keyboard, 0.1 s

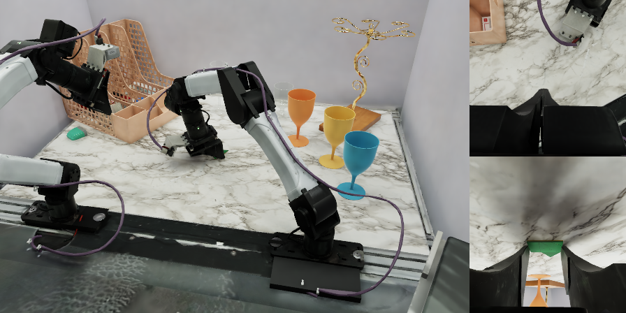R -56 676 1020, 20 98 9, -40 0 92, 39. L -322 468 906, 50 64 58, 77 -2 -64, 0. Camera 687, 0 56 83, 100 0 0

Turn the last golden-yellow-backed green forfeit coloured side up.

R> r2 s2 x5
